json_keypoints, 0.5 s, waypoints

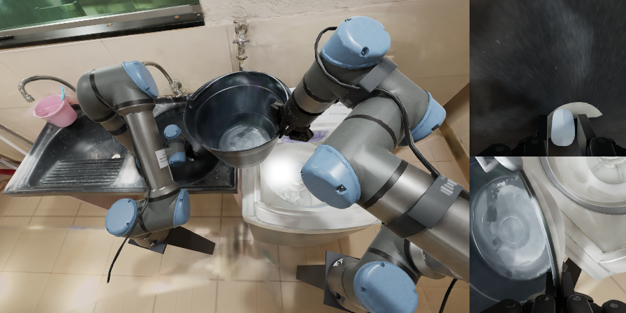R 315 -79 343, 13 30 -95, -51 -80 -32, 6. L 442 435 -210, 7 2 -100, 16 99 3, 24. Camera -25 -95 819, 44 23 -87, 25 -96 -13
{"right": {"points": [299.5, -114.2, 456.3, 321.5, -68.4, 346.8, 308.1, -89.2, 338.5]}, "left": {"points": [433.1, 432.3, -89.9, 445.4, 456.4, -208.9, 438.4, 412.7, -210.2]}}

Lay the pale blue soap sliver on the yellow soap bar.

{"right": {"points": [299.5, -114.1, 456.2, 320.0, -70.7, 345.8, 309.5, -86.9, 339.3]}, "left": {"points": [432.7, 432.1, -89.2, 443.0, 444.2, -208.6, 439.8, 424.4, -209.2]}}
